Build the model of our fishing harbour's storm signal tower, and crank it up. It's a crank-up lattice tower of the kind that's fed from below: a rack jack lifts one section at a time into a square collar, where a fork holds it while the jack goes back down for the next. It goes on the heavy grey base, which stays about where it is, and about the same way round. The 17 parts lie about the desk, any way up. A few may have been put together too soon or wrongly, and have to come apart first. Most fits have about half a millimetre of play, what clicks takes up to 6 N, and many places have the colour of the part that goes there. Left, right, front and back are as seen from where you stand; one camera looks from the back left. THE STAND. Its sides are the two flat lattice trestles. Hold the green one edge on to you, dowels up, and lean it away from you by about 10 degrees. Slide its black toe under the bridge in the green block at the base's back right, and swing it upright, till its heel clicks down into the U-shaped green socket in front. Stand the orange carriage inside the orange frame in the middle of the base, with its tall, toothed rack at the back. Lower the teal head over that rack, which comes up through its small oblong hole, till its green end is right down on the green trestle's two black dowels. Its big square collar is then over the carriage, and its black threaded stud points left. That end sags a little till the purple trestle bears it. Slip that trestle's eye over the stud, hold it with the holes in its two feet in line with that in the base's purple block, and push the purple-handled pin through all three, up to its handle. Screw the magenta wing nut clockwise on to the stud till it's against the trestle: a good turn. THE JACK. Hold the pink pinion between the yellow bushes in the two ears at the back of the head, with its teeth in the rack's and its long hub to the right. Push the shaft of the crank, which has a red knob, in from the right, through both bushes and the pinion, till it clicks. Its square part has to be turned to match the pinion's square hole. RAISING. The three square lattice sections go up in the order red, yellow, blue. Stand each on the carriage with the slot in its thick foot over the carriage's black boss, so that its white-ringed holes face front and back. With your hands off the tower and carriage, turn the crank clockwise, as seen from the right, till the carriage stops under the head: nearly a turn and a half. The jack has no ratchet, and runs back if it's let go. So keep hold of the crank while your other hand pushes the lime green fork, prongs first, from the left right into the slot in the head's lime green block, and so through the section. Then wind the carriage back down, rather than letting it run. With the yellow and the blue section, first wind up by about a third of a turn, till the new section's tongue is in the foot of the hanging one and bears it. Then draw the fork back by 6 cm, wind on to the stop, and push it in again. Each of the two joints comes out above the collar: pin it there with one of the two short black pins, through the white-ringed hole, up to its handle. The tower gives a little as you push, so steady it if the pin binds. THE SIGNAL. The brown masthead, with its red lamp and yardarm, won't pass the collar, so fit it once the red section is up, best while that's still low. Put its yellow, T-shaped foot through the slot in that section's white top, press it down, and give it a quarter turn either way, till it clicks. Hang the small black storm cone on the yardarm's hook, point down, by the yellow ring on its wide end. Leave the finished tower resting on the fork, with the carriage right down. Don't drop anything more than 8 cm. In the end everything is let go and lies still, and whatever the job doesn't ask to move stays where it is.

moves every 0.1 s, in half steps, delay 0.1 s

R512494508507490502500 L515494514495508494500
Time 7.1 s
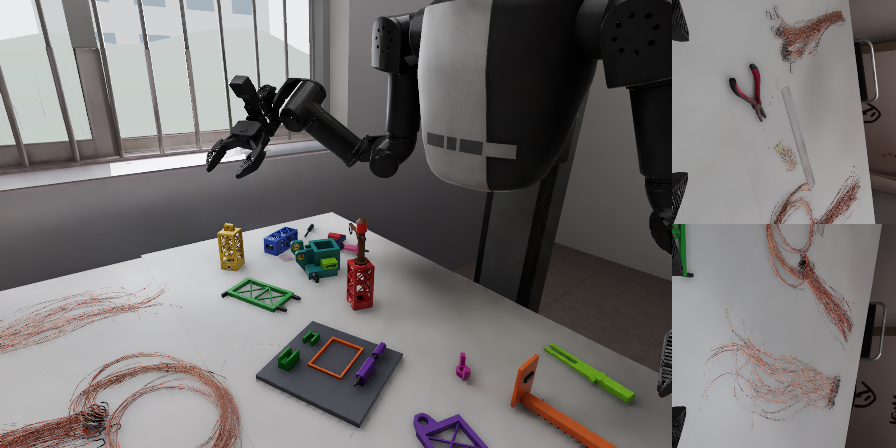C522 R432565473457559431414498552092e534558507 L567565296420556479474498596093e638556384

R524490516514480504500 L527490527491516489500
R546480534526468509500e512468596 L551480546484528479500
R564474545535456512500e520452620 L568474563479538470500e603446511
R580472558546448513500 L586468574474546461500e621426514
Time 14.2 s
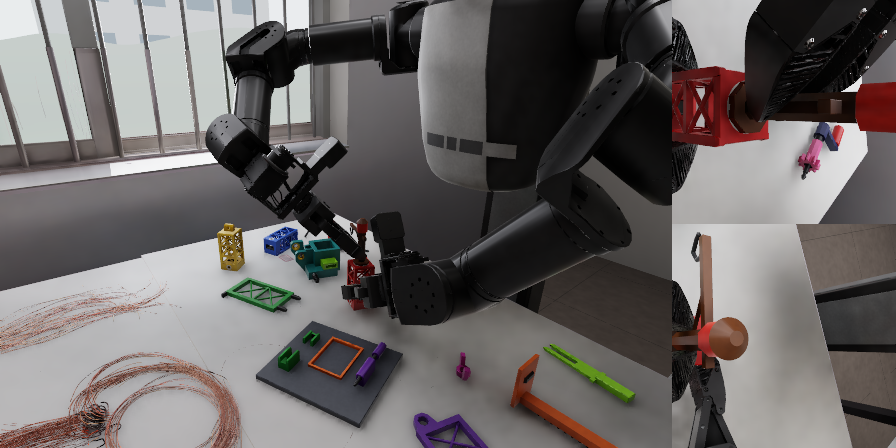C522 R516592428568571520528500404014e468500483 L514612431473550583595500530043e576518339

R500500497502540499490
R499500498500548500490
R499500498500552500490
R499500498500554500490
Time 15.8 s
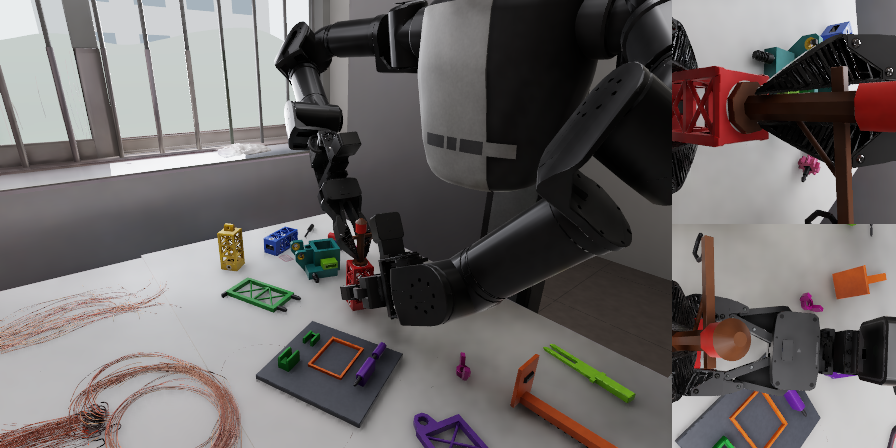C522 R515592426531570435409500458014e485494537 L514612430473550582595500531043e576518339

R501500502500514500490
R501500502500506500490
hold
hold
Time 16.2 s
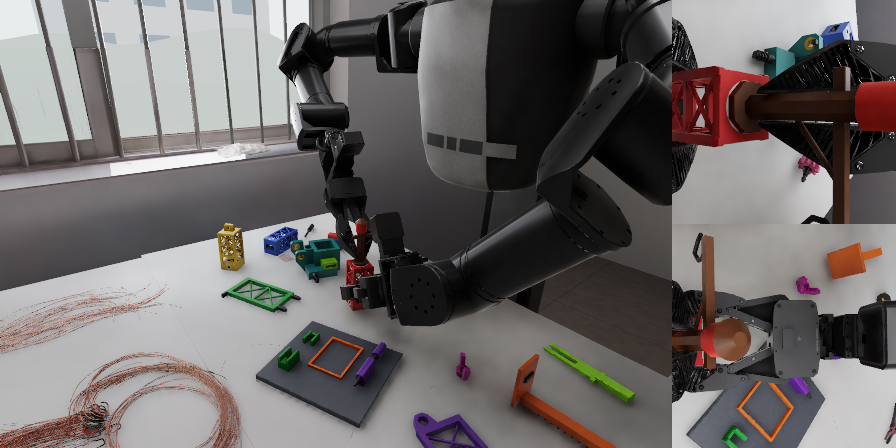C522 R515592426523570432405500468014e487494539 L514612430473550582595500531043e576518339

hold
R501496502
R500492503
R498490501
R499488498
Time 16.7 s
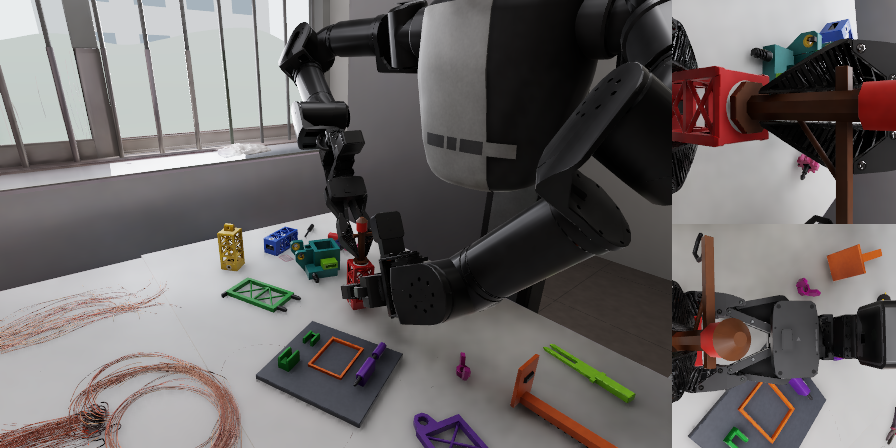C522 R516591427523570432405501468014e487494539 L514612431473550583595500530043e576518339

R499492498
R497492497
R497490500
R497488500
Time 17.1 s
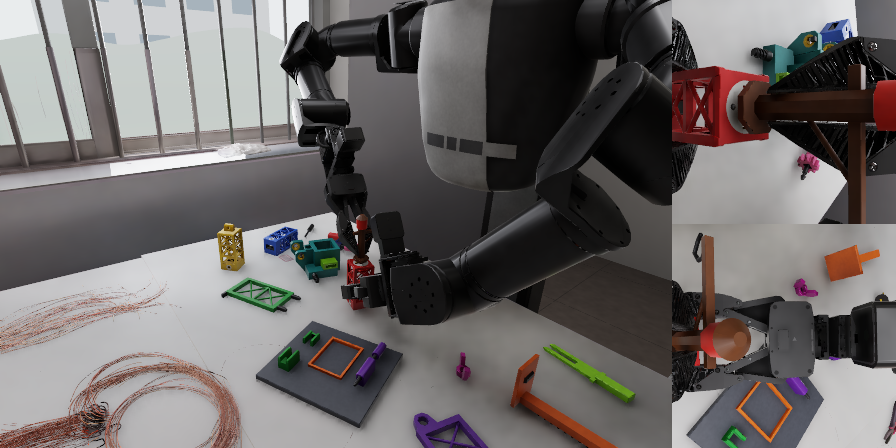C522 R516590427523570432405501468014e488494540 L514612431473550583595500531043e576518339

R496488498
R493494498
R492492497
R493490498
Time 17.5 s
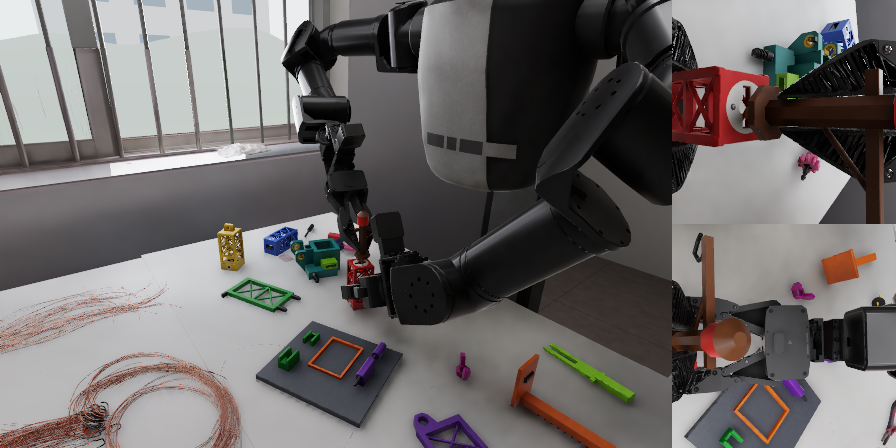C522 R516588427524570433405502468014e489493541 L514612431473550583595500531043e576518339

R492488497
R492488497
R492492497
R492496497
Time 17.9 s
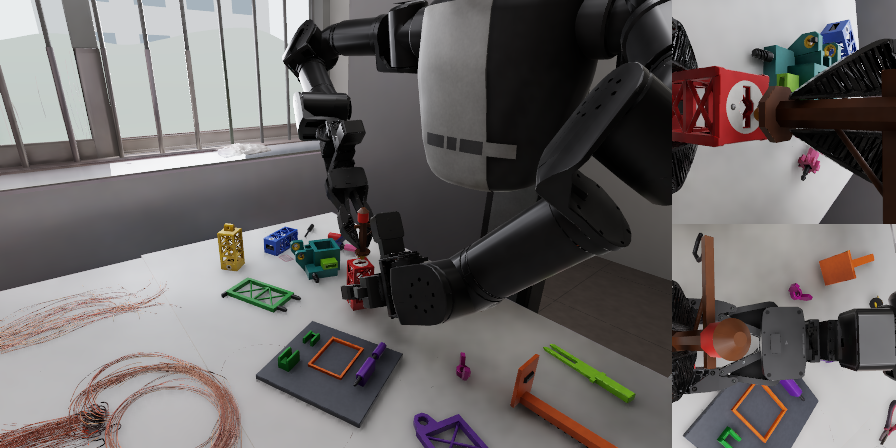C522 R516587427524570433405502468014e490493542 L514612431473550583595500531043e576518339

R490498498
R490498498
R493500498
R497500500
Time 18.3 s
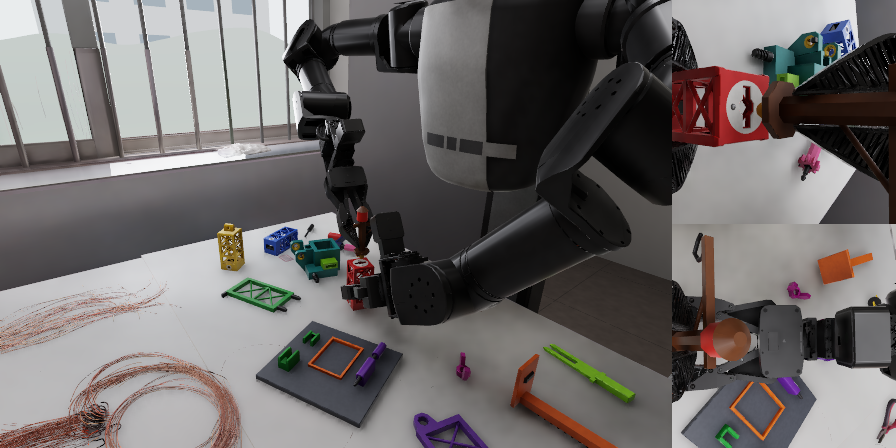C522 R516586427524570432405501468014e490493542 L514612431473550583595500531043e576518339

hold
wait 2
L500500500500500500514
L500500500500500500514
L502500499500500500511
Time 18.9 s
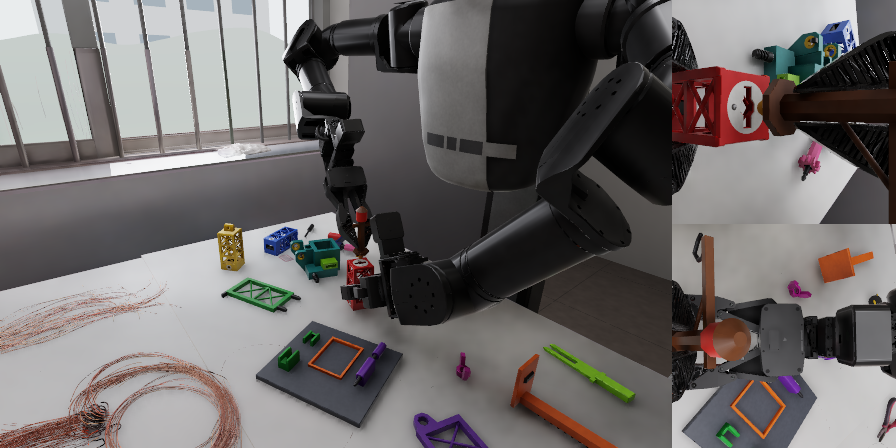C522 R515586427523570432405501468014e490493542 L514612430473550582595500531047e576518339

L501498502500500500505
R504498502495492507490 L505490488
R510496505492482515490 L510482475
R523496511487470525490 L514480464
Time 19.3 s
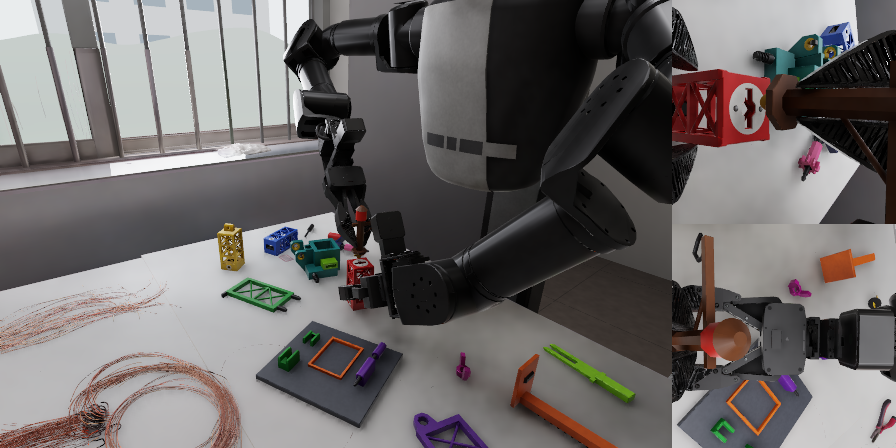C522 R515586427523569432407495464014e491492543 L514611428473550582595500531055e577517337

R532494515481458533490 L516478467
R538498522479452540490 L529478454500500500481
R535504525480448547490 L541476440500498497481
R536512527483448547490 L561476418499496496486
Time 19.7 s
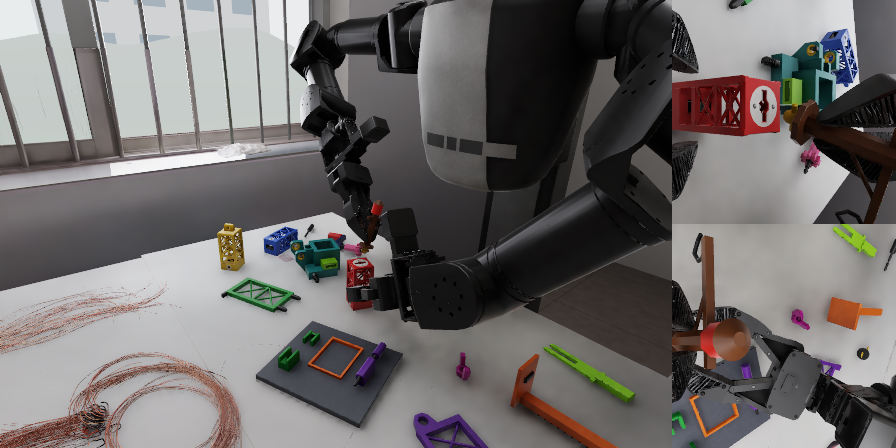C522 R520584429526566429429463440014e495492546 L518607419472550582595500532046e584512332

R535516525484448549490 L574472406497496497495
R534526526487448552490 L582474396496494495500
R533532522486450554490 L583474398496492495500e617460472
R531540518490454559490 L585474399496490495500e626464483
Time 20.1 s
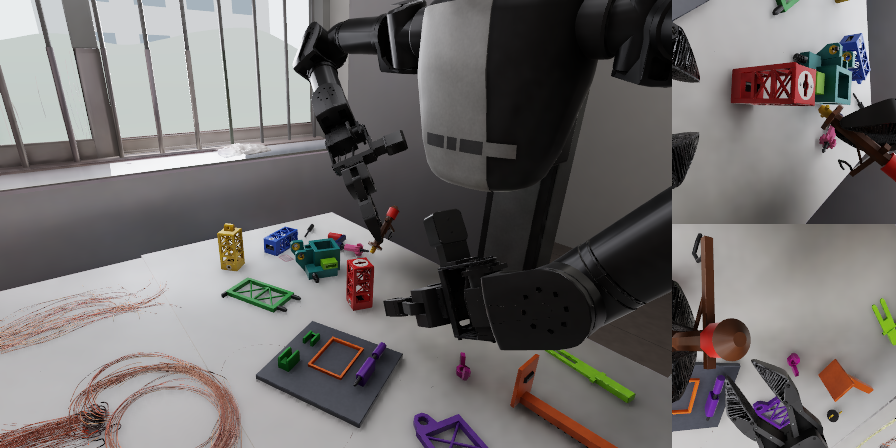C522 R525587433526567431477435428014e495493547 L533602400471553580594498535037e601503325

R530546513494458561490 L585474399496490495500
R536548511497460561490 L585476402493488498500
R536552511499462562490 L586480401492488497500
R542554511499462562490 L589484404492486497500
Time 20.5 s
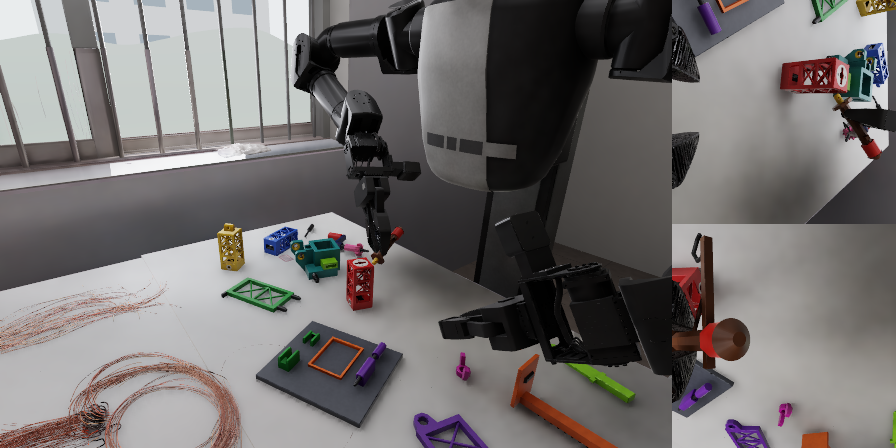C522 R527595434513573433527433431014e491496542 L549598382468557576591497540037e623497323

R542558514499462562490 L586488401492484499500
R541556517500464561490 L590504405490482498500
R539554517500466558490e488586420 L592522404487480498500
R533544514500472548490e499572435 L586540417486480496500
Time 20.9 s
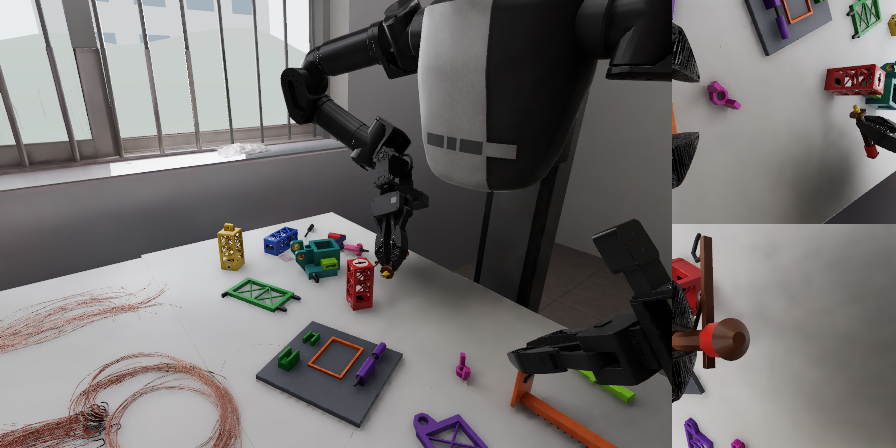C522 R532604435494573432572457446014e483512527 L568596362462562569587498549037e647494331

R529538512500476540490 L583554425486482493500
R522528510500484527490 L570554444490486495500
R514518504499490520490 L561552455492488494500
R507510505501494510490 L544540472496494493500
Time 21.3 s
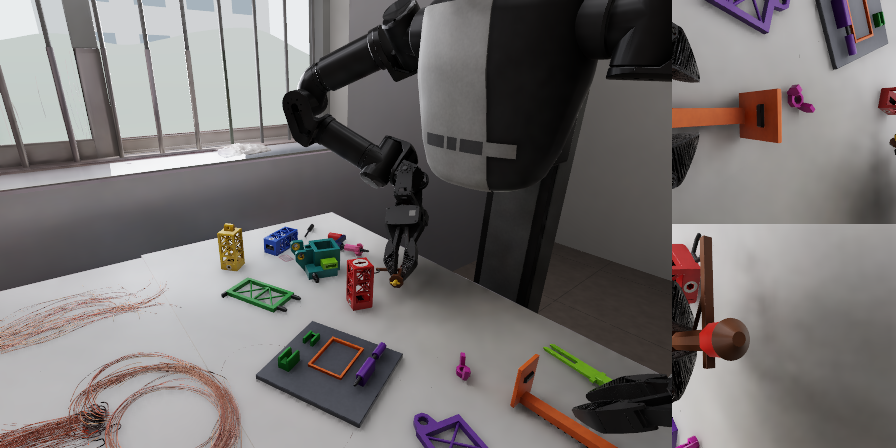C522 R536611436482569429590482460014e484524516 L584606345455569556579502561037e654495335

R505504503 L531528484498498494500
R503502503 L515514492
R503502503 L508506501
R503502503
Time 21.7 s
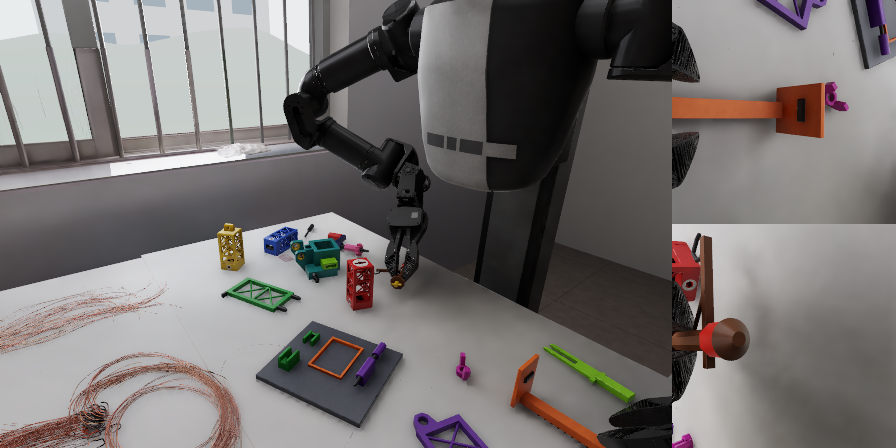C522 R537612436482568429591484462014e484526515 L590611341456572554578501563037e652496334

R503502503
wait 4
R501512502
R501522502
R498524501
R497520500
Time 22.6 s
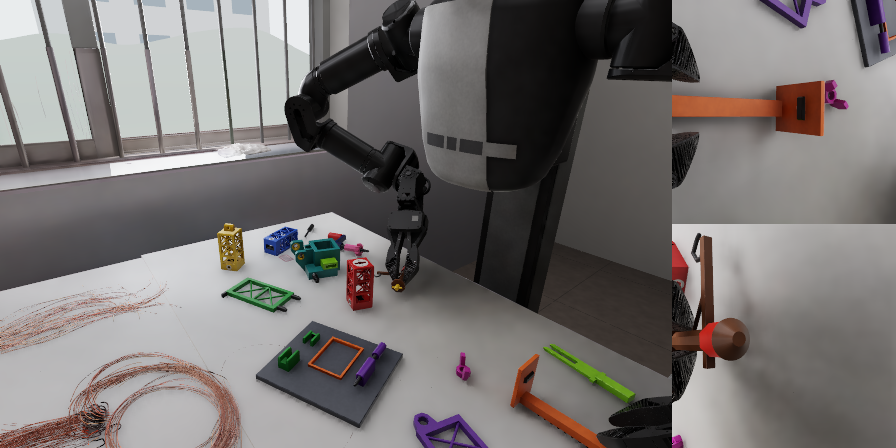C522 R538615437482569430591485462014e485527515 L590611342456571554578500563037e651496334

R499516498
R497512497
R497506497
R497502497
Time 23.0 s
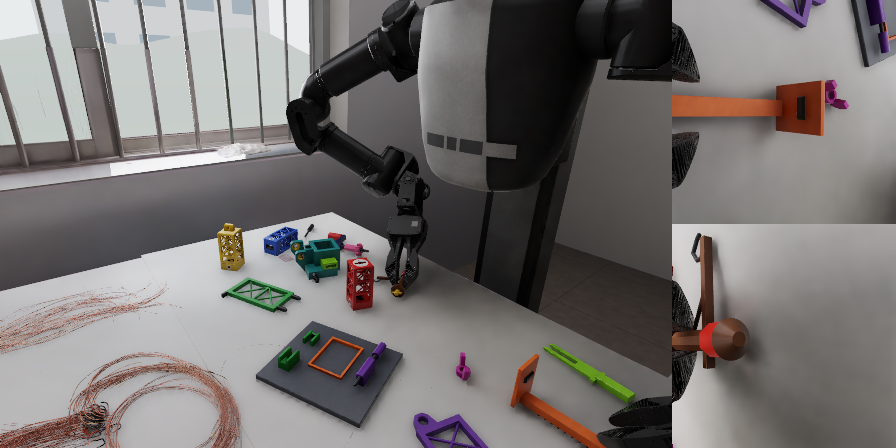C522 R538618438482569430591485462014e486529514 L590611342456571554578500563037e651496333

R497500497
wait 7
R501500502500500500514
R503500503500500500514
R503500503500500500512
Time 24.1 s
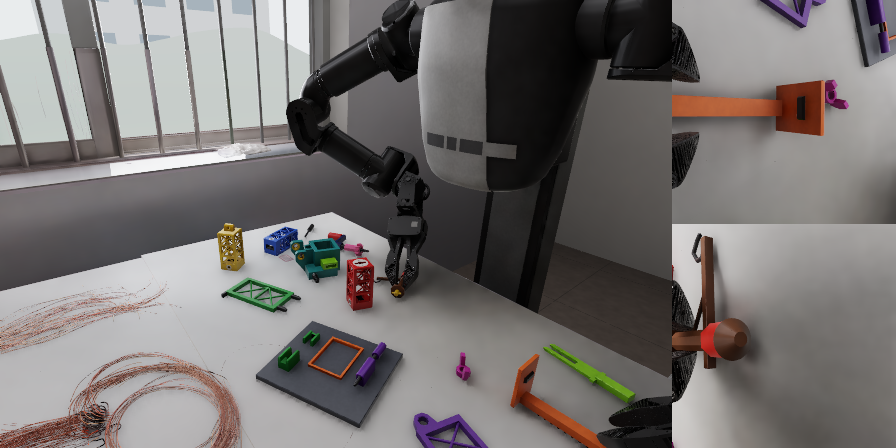C522 R538618437482568429591485462018e486529514 L590611342456571554578500563037e651496333

R503500503500500500506
R503488513
R507478523
R508474530
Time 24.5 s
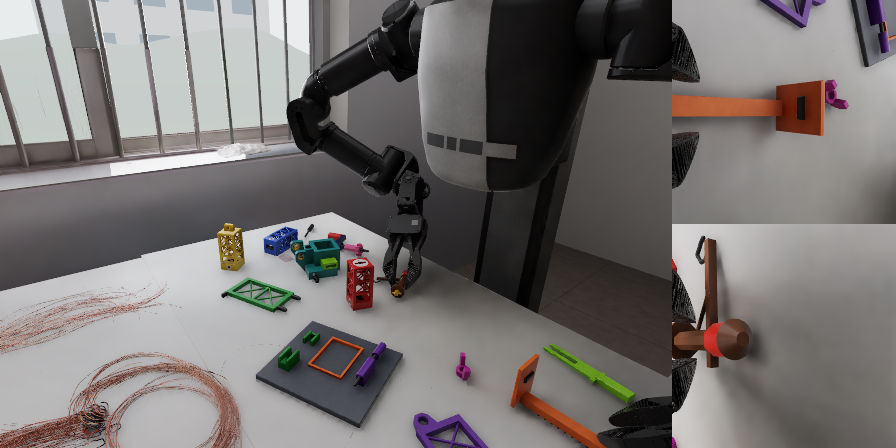C522 R538616439482568429591485462026e486528515 L590611342456571554578500563037e651496333

R507472529
R489478518508486506540
R473482505516474512540
R435486490523462520540
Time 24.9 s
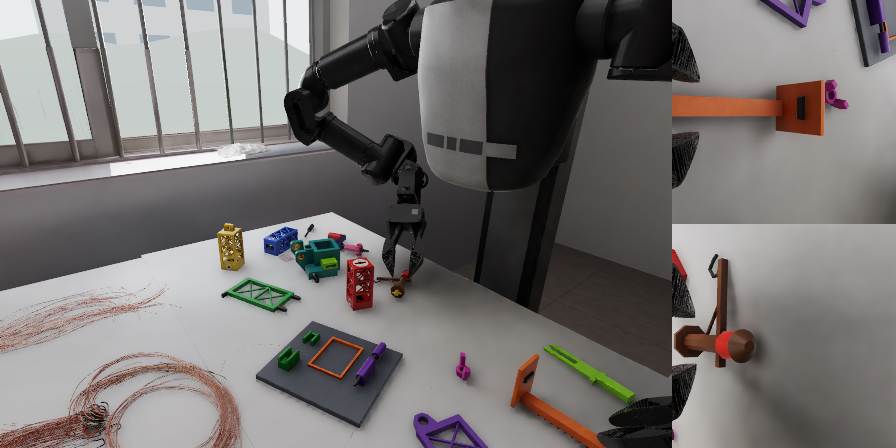C522 R538613444485571432594489469044e483521519 L590611342456571554578500563037e651496333

R419492486530452525538
R395496477531448529526
R391500473532442525516
R388498465535440525506
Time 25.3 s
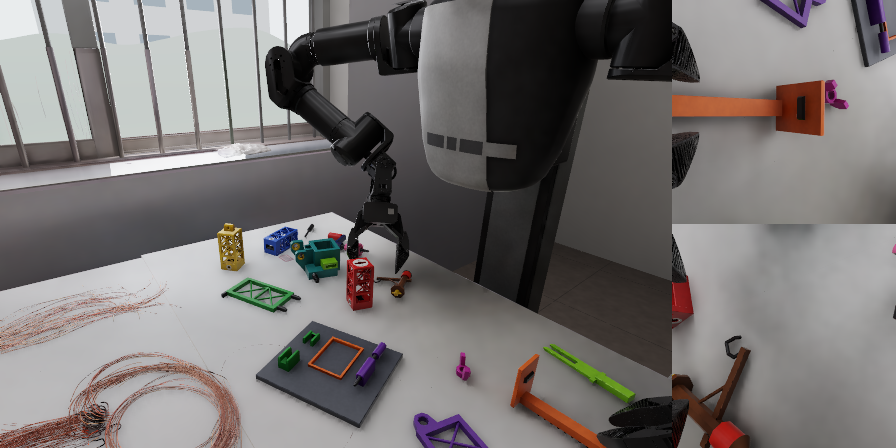C522 R523614444496585448600508505087e473501513 L590611342456571554578500563037e651496333

R385494457536442527500
R390490450539442527500
R391488449542444527500
R400486449546450529500
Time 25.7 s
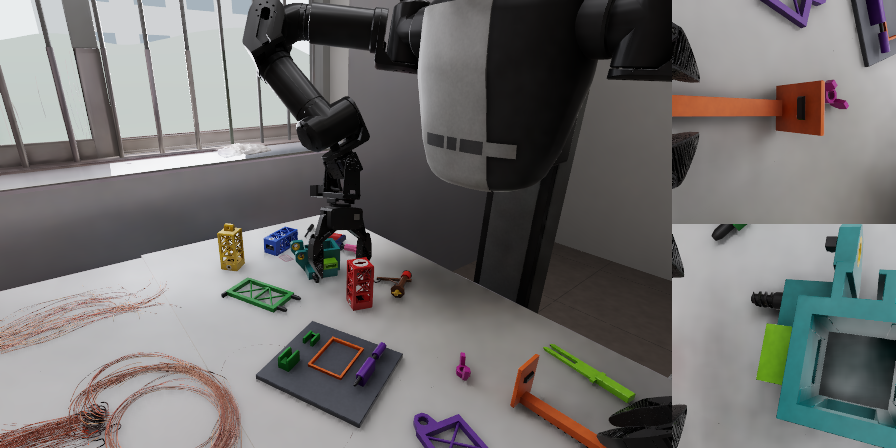C522 R505615440499596472588514545091e466486491 L590611342456571554578500563037e651496333

R406484450549454532500
R420486448546458534500
R427488453544464536500
R448492465538474531500
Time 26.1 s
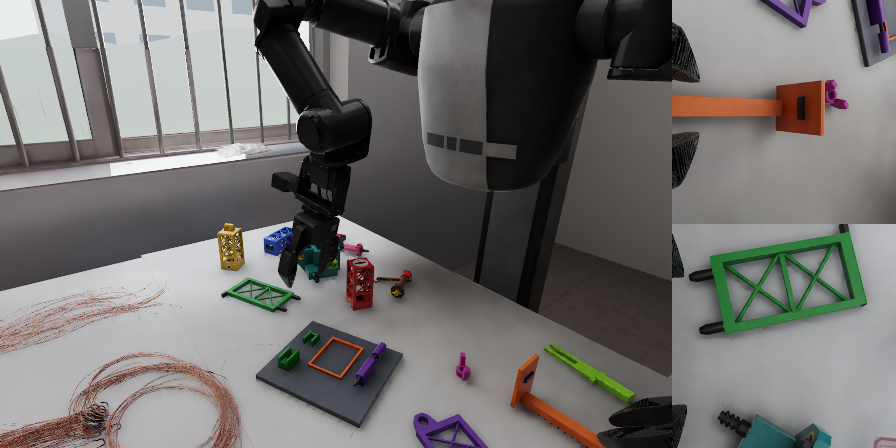C522 R483613431478597509562507578091e476477452 L590611342456571554578500563037e651496333

R461496470528480529500e546556434
R476500484521486521500e513568478
R498508489512492511500
R505508493505496503500
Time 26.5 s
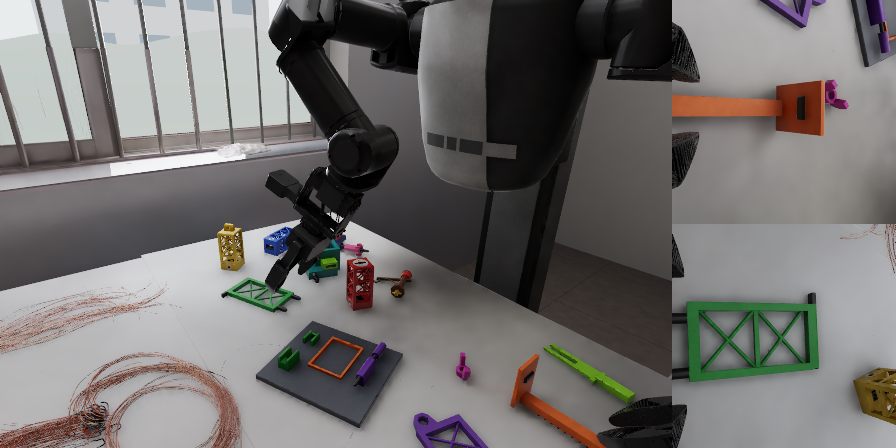C522 R475611427458587524551501586091e485485438 L590611342456571554578500563037e651496333

R503504497
hold
hold
hold
